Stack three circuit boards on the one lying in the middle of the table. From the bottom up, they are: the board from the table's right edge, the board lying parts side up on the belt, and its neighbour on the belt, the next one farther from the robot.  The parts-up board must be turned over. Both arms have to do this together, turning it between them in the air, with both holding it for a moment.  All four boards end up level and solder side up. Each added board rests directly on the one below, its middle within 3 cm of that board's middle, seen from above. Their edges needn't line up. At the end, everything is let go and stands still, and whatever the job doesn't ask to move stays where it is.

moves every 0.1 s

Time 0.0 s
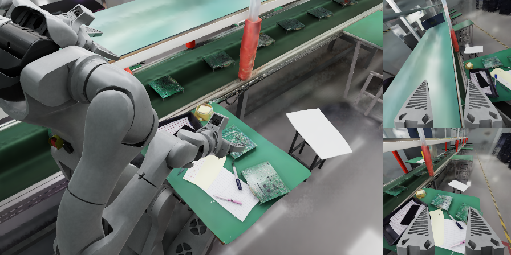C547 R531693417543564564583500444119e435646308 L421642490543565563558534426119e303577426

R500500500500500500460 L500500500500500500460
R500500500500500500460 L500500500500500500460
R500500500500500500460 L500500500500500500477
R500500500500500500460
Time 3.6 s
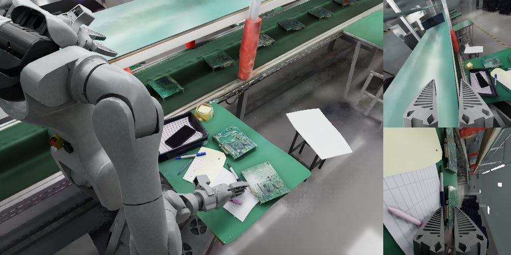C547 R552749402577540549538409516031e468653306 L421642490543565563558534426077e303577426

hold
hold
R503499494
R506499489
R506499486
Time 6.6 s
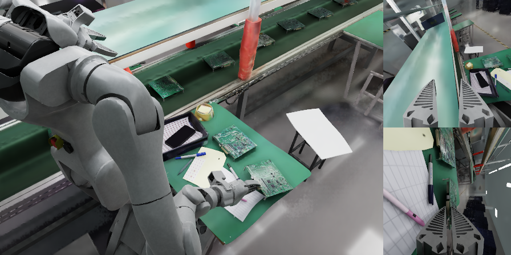C547 R564747403573548549544412520012e478651303 L421642490543565563558534426077e303577426

R506490499
R506490499498500502490
R507489500497501504490
R509487501497501504490
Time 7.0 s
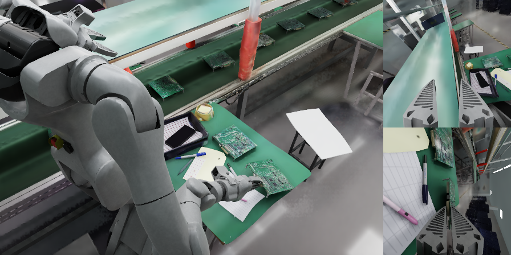C547 R566743404571552547548415522011e482648301 L421642490543565563558534426077e303577426

R509486501498500504490
R509486501498500503490
R509487502498500503490
R510487502498500504490
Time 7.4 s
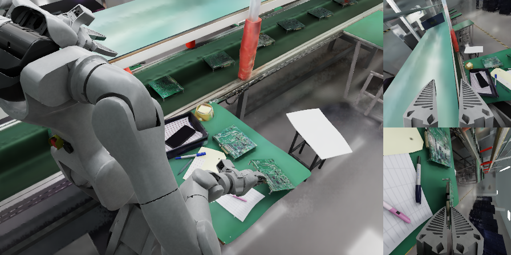C547 R569738405567559545554419525011e488645299 L421642490543565563558534426077e303577426

R512486503498500504490
R511487503498500503491
R511488503498500503491
R510490503
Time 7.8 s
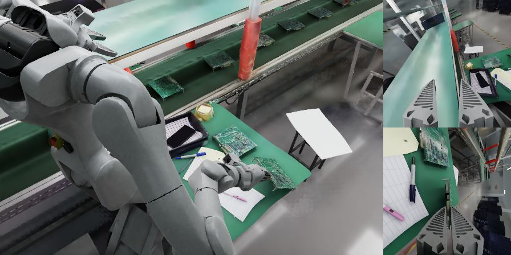C547 R573734406564564544558423527010e494643299 L421642490543565563558534426077e303577426

R510495504
R510502504
R508502503
R505503503
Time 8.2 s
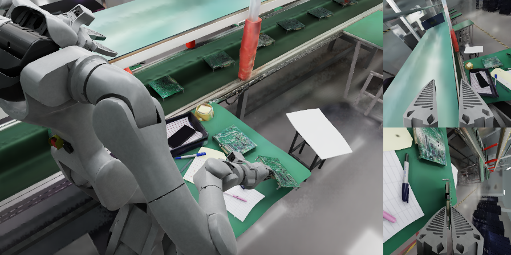C547 R576734407564563543558423527010e496644301 L421642490543565563558534426077e303577426

R505504504
R505504504
R502503503
R499502501
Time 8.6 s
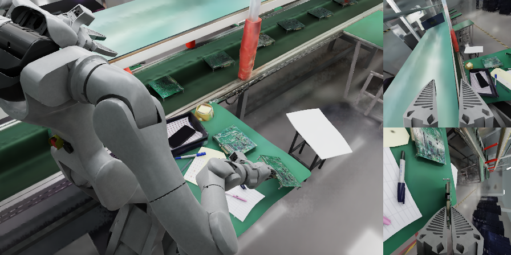C547 R578735408564563543558423527010e496644302 L421642490543565563558534426077e303577426

R497496500
R495490499
R497485497
R497485496
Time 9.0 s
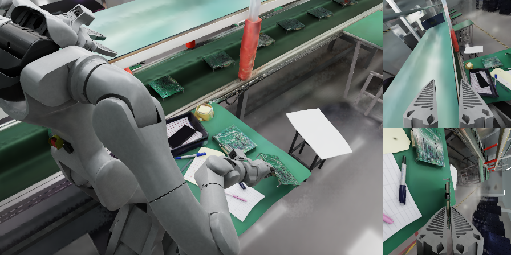C547 R577731409564563544558423527010e497643301 L421642490543565563558534426077e303577426

R497486496
R498491496
R500496497
R500499497
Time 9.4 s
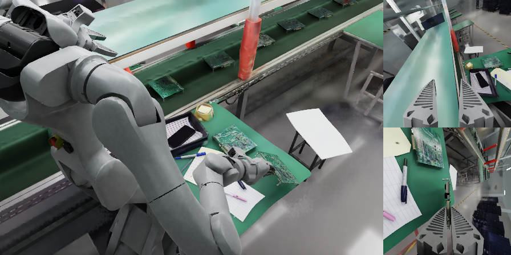C547 R576728408564563544558423527010e497641299 L421642490543565563558534426077e303577426

R501498498
R502499498
R502499498
R502499498
R501499498
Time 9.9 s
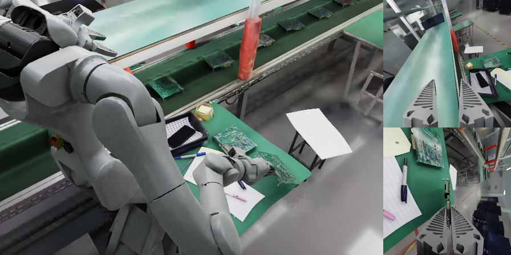C547 R576728408564563544558423527010e497641299 L421642490543565563558534426077e303577426

hold
hold
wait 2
R500501503e500502503
R498505509502500497491e497508508
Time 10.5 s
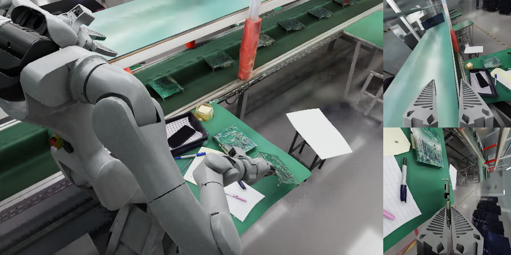C547 R576728408564563543558423527010e497641299 L421642490543565563558534426077e303577426

R493510520504500493491e492516514
R487509533506498490491e488522522
R483501547509497488491e487524527
R475494555510495488491e488523530
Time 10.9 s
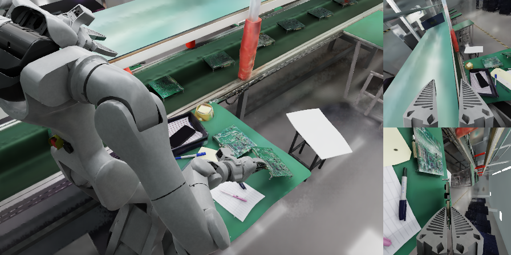C547 R568732420571550550545414522010e493649307 L421642490543565563558534426077e303577426

R471488558510493488491e490520529
R473485551509493489491e493516525
R481488535506495493491e496510518
R493492518503498497491e499504509
